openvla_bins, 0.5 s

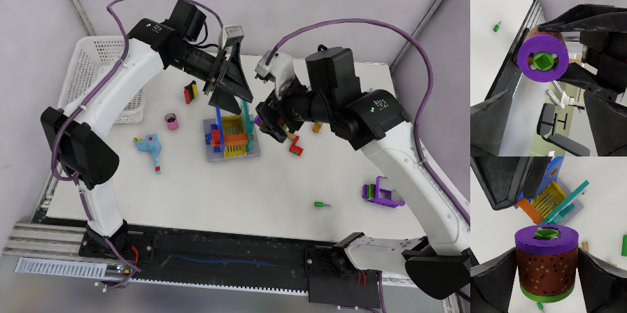R 82 -92 647, -62 -17 77, 57 -77 28, 68. L 16 -121 634, 90 39 19, 26 -14 -96, 85. Camera 829, 1 -46 -89

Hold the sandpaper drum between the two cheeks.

128 128 128 128 128 128 79 131 129 129 129 128 127 255
